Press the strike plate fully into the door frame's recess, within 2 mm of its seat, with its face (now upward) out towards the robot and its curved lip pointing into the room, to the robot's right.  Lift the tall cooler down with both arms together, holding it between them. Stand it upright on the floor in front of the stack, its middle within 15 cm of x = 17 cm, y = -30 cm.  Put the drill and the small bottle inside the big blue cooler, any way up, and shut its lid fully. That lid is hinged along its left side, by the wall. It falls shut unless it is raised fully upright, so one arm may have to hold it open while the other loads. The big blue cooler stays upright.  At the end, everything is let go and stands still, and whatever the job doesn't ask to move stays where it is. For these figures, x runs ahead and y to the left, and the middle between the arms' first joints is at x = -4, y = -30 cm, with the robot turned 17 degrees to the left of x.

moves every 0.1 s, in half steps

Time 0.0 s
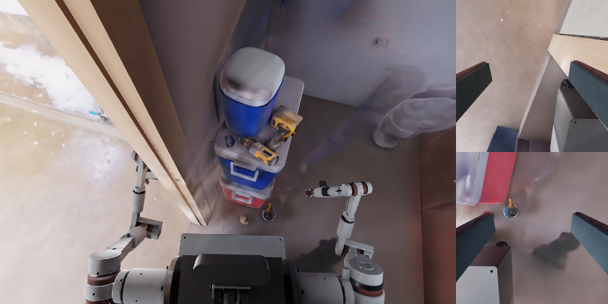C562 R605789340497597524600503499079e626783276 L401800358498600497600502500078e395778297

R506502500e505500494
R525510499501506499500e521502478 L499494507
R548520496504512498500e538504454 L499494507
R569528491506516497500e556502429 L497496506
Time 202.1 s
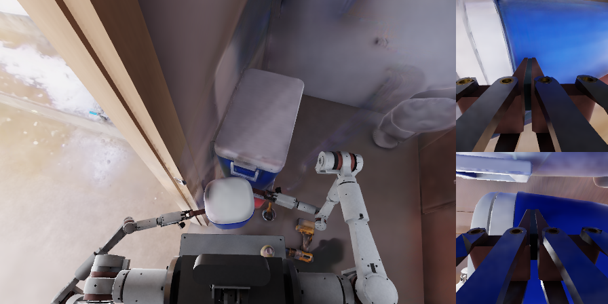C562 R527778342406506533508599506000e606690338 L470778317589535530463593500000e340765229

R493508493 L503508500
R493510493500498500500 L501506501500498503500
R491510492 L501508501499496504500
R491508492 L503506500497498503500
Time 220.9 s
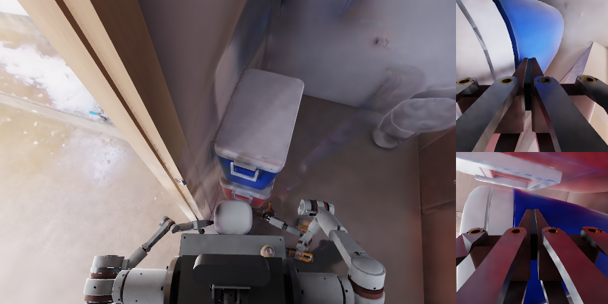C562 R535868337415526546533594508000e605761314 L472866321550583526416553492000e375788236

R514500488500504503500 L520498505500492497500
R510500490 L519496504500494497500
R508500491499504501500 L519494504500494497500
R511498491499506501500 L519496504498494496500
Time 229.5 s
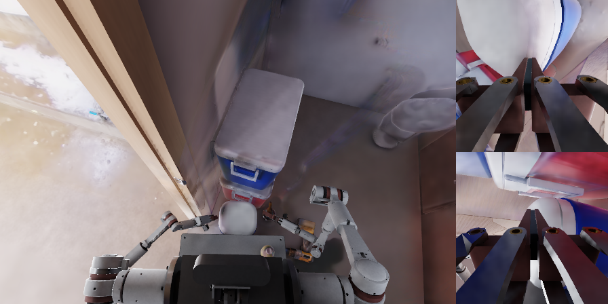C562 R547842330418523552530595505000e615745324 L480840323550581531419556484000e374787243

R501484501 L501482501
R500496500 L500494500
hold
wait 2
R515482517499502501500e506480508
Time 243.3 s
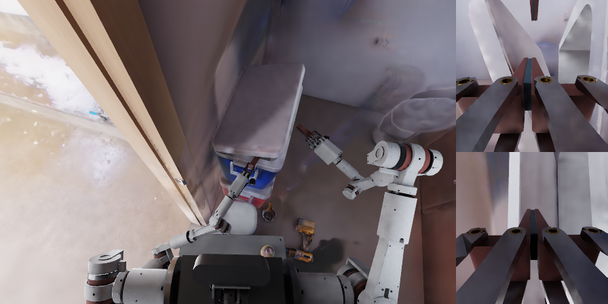C562 R575715394433491573490599503000e622637315 L530720363555481582506598519000e422789272

R521494495 L476482508506494497500
R520494494 L476484508506494497500
R521496492 L475484509504492496500
R521496492 L475486509504492496500
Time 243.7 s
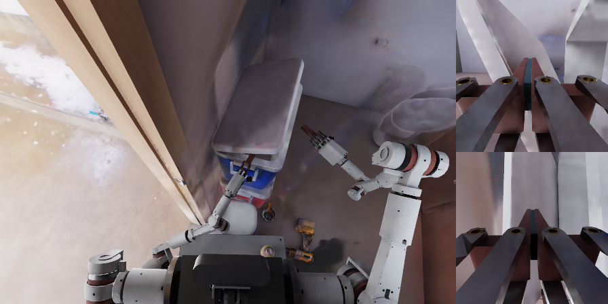C562 R579714392433491573490600503000e624636314 L525717365550476583508597523000e420789272

R515496495 L482488508504496498500e488498513
R518494495500500500540 L480492509506494497500e485498513
R524494492500500500540 L479488508508492494500
R527494492500500500540 L478490509508492494500
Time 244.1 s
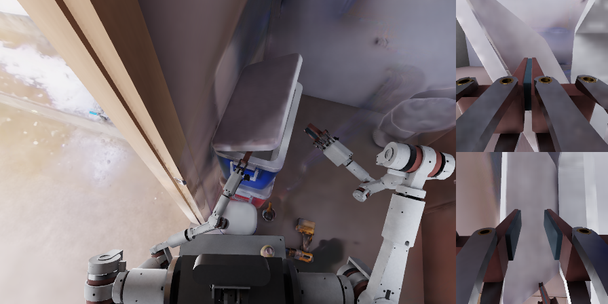C562 R583713391433491573490599503034e626635312 L522714366545470584510595528000e419789273

R527494492500500500540 L476488508508492494500
R527494492500500500537 L476490508508492494500
R515496495500500500525 L475488509508492494500e483496515
R506498500500502500510 L473488511510492495500e481494520
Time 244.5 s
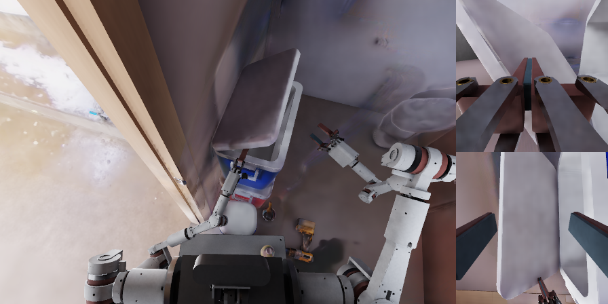C562 R587712389433492573490600503077e629635311 L517712368539463584513593535000e417789273

L472486512511492494500
L472488512510490493500
L482492508507494496500
L480494509506494497500
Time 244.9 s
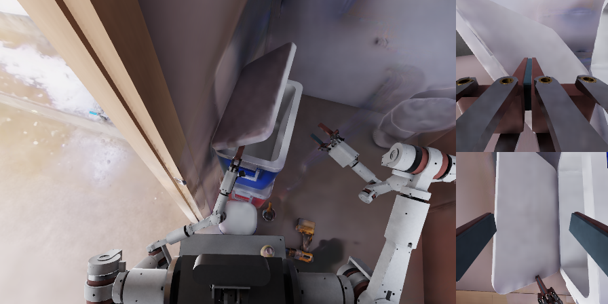C562 R588712389433491574490599503077e629634311 L513710369533456583514590542000e415788275

L473492511505492494500
L471490511507492493500
L473490511505492494500
L471490511505492494500
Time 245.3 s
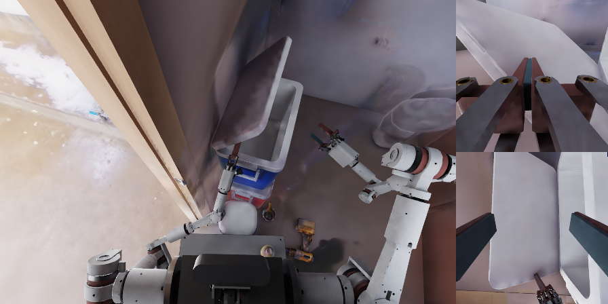C562 R587712389433491574490599503077e629634311 L508708371527450582515587547000e414788277

L476492508505494494500e491494516
L480496509503494497500
L482496508500494497500
L479496508501494496500
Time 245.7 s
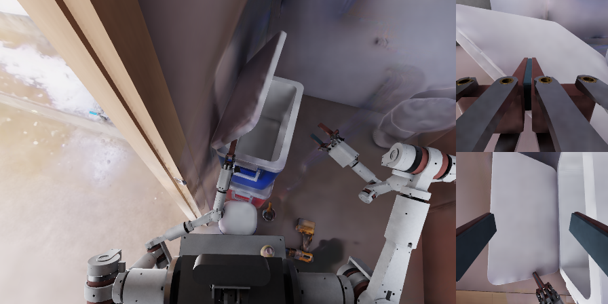C562 R587712389433491574490599503077e629634311 L504706372522448582515585550000e413787278

L482496508
L482498508500496497500
L483498506
L486498506500498497500
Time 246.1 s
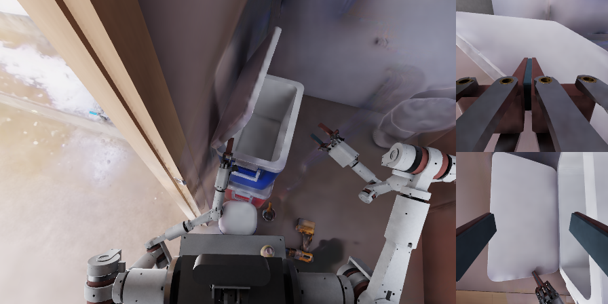C562 R587712389433491574490599503077e629634311 L501705373520447582516585551000e413787279

L487498505500496497500
L487498505
L490498505
L490498505501498499500
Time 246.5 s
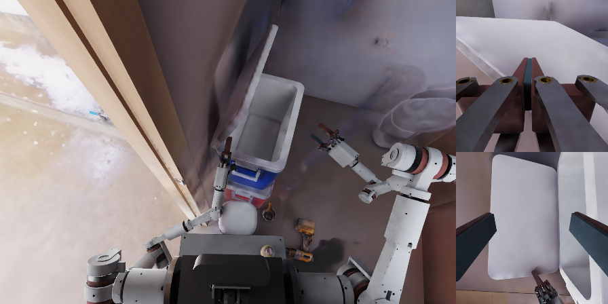C562 R587712389433491574490599503077e629634311 L500704374518446582516584552000e413787279

L490498505
L492500503500498497500
L492500503
L493498504
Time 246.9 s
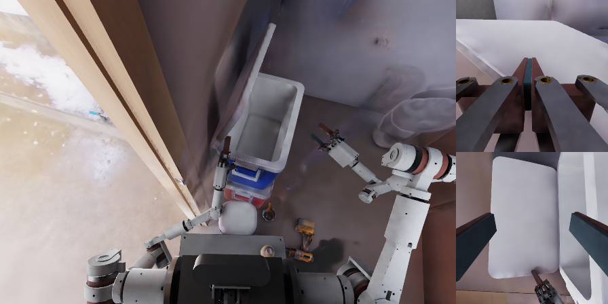C562 R587712389433491574490599503077e629634311 L498704374516446582516584552000e412787279

L492498503501498499500
L492500503
L493500504
L494500503499498499500
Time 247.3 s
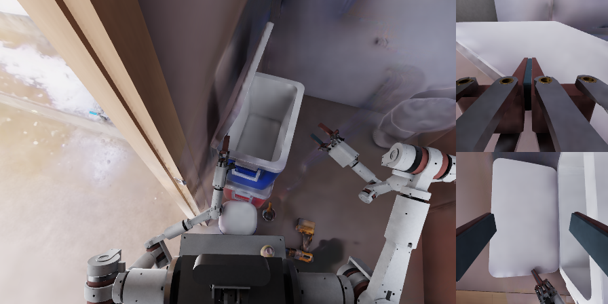C562 R587712389433491574490599503077e629634311 L497704375515445582516583553000e412787279

L493500502
L492498503e496496510
L493498504501498499500e496496510
L494498503
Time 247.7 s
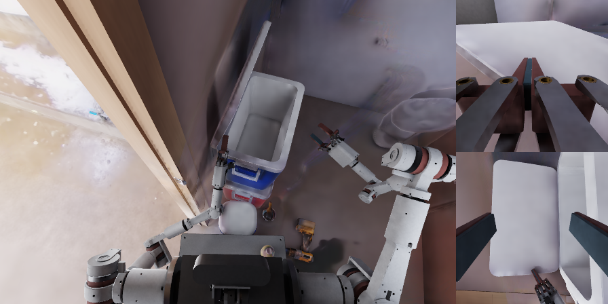C562 R587712389433491574490599503077e629634311 L496704375514445582516583553000e412787280

L496500502
L496500502
hold
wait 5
R501506501497500503500e503506503
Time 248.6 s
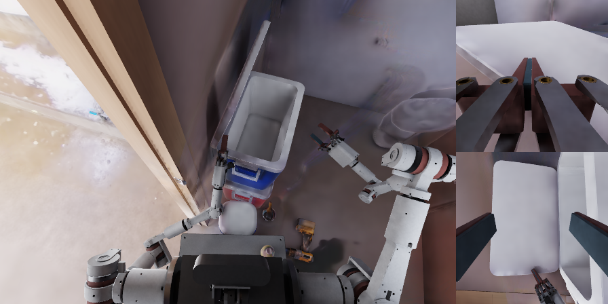C562 R587712389433491574490599503077e629635311 L496704375514445582516583553000e412787280

R506520508490504510500e507514510
R510542515481508518500e513526515
R515564519470512526500e519538521
R522582521463516537500e525548523
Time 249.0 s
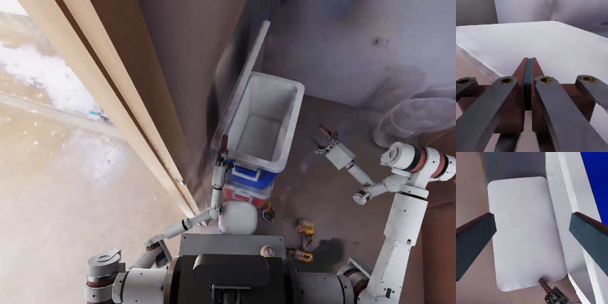C562 R590722393440494580473595486077e632641314 L496704375514445582516583553000e412787280

R525602518457520542500e529560527
R529620513452524548500e533566526
R530632506446528554500e535574524
R532646495444532560500e536578520
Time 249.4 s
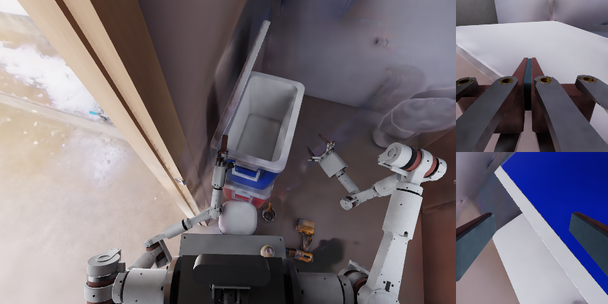C562 R597748396457507590435566464077e639655319 L496704375514445582516583553000e412787280

R529654481444534563500e537584519
R530662468443538564500e537586513
R527660454444542563500e537584507
R522654441447544562500e535584500
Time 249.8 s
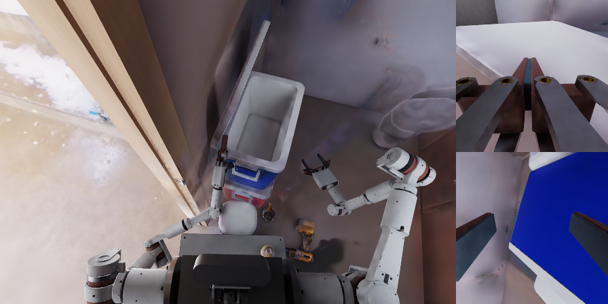C562 R604783389476531592404510472077e647673321 L496704375514445582516583553000e412787280

R516646433450544562500e534580496
R511636428454544558500e531576493
R508620425458544551500e528570491
R502606425463542545500e525562488
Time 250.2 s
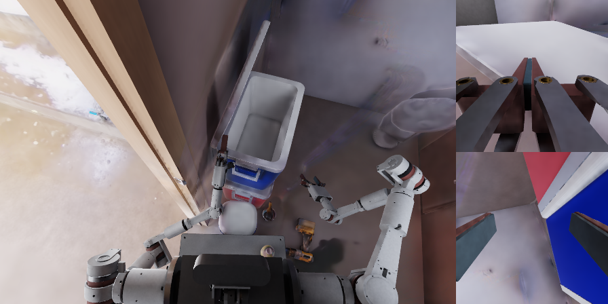C562 R607811373488554584407464510077e653688320 L496704375514445582516583553000e412787280

R499584434470536538500e521552487
R495568444474530531500e517540488
R497546459482522522500e511528491
R498524476492512512500e507516496
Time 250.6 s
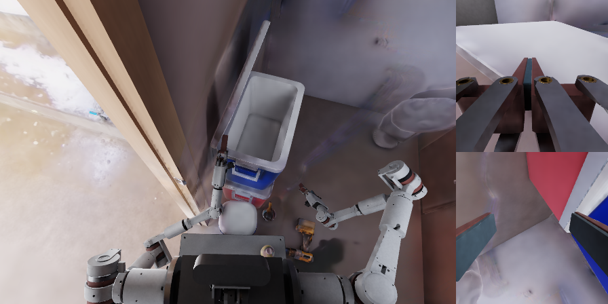C562 R606824363492565576421450534077e656696318 L496704375514445582516583553000e412787280

R500510492497504503500e501508499
hold
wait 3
R501506499497504503500e501502499
R507524493493512507500e503512497
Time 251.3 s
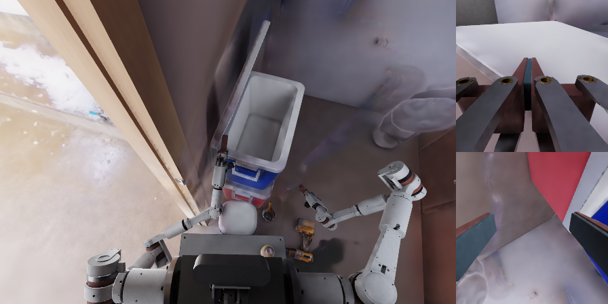C562 R607826362493566574423449539077e657698317 L496704375514445582516583553000e412787280

R514546483489522514500e504528496
R520566472482534522500e508540491
R526586464477546528500e510550487
R527600451474556531500e511560483
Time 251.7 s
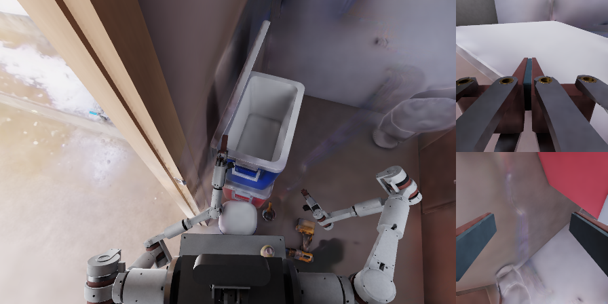C562 R612842355501576565450444566077e658707315 L496704375514445582516583553000e412787280

R529610437471566533500e511568477
R529614426471574536500e512570473
R527618413471582536500e513574466
R523616406471588536500e513574460
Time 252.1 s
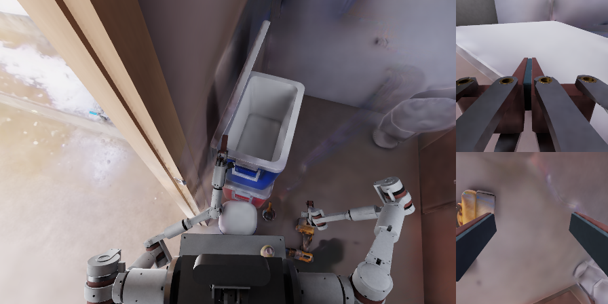C562 R618867338509590543514456589077e661722309 L496704375514445582516583553000e412787280

R520610400473592535500e514570456
R518602399474596531500e513568452
R514596401475598529500e513564449
R514586406480596525500e511558447
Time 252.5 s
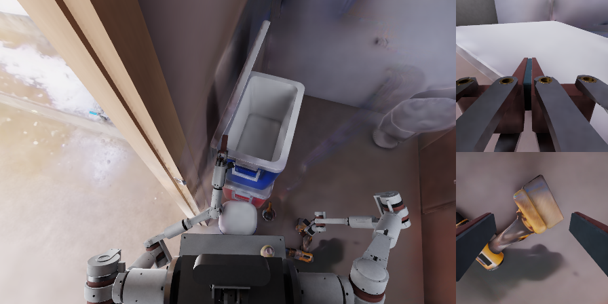C562 R621889316509598518580483558077e663736299 L496704375514445582516583553000e412787280

R516574413482592519500e510552449
R515566423485586516500e510546449
R518556432486578512500e508538453
R515544443489568509500e507530460
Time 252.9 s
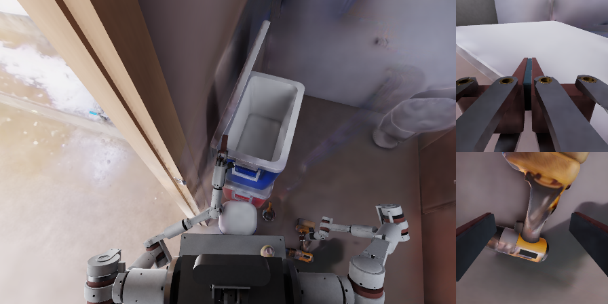C562 R624902300503600503600497499077e665745289 L496704375514445582516583553000e412787280

R514534459493554507500e506522467
R513526468494538503500e505516474
R509514484497522500500e502510486
R503504494499508501500e501502496
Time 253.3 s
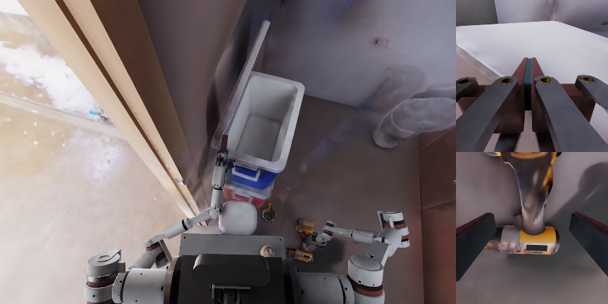C562 R626907294501600499596499474077e666748284 L496704375514445582516583553000e412787280

hold
hold
hold
hold
R500514500e492510500
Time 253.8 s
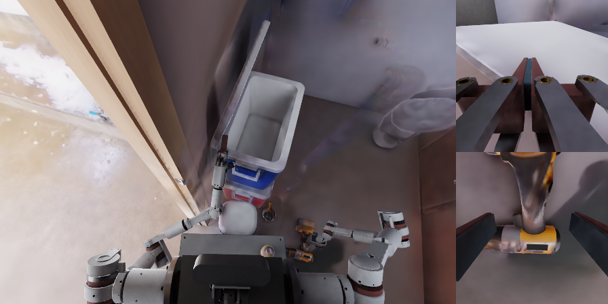C562 R626907295501600499596499473077e665749284 L496704375514445582516583553000e412787280

R497546500e473532502
R494576500500502500500e452554501
R493588502e441564499
R493578499500502500500e443558496
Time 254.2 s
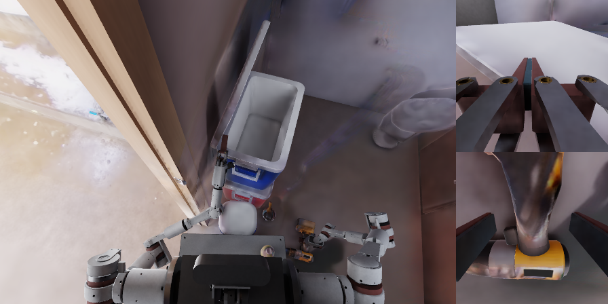C562 R626922295501600499596499472078e657758284 L496704375514445582516583553000e412787280

R494550497e460538496
R496520499e483516498
R497504500
hold
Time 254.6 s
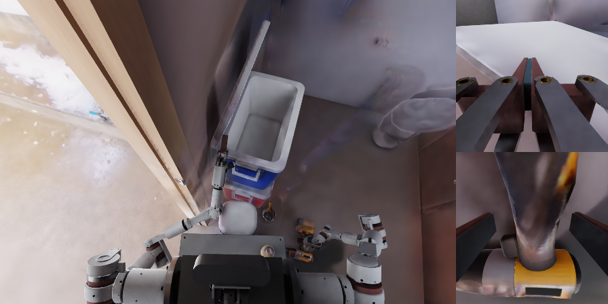C562 R625927295501600499596499472078e653763284 L496704375514445582516583553000e412787280

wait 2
R503502508e497502503
R508506529e489504509
R511508549e481506515
R508506544e485504513
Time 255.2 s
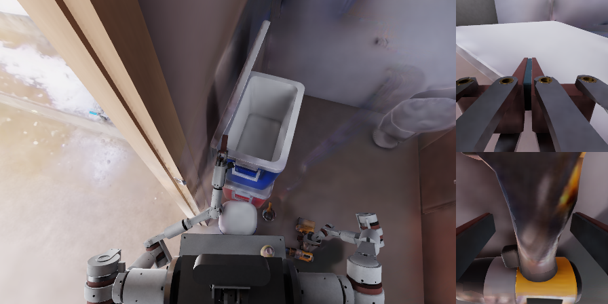C562 R627928299500600498596499472079e650764285 L496704375514445582516583553000e412787280

R502502524e492502506
R499500507
R500498503
hold
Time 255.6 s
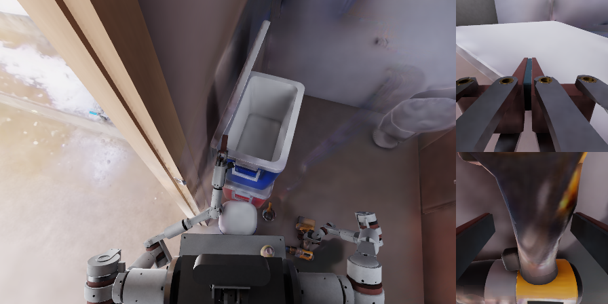C562 R627928301501600498596499472079e650764286 L496704375514445582516583553000e412787280

hold
hold
hold
R500500500500502500460
R500500500500502500460
